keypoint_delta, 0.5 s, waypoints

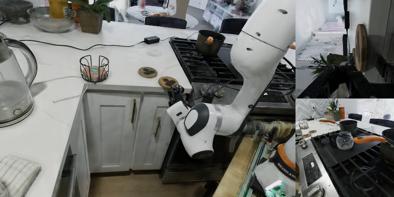R 172 455 656, -18 0 98, -1 100 0, 36. Camera 461, 9 62 78, 99 -14 0

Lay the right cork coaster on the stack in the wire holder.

R499499498499505500499496500
